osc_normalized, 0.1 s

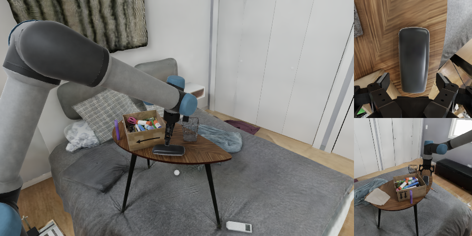R 654 -85 79, -4 14 -99, -96 -28 0, 78. Camera -75 -454 586, 82 37 -44, 40 -92 -1

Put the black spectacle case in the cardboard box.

[-0.005, 0.001, -0.026, 0.000, 0.000, 0.000, -0.84]
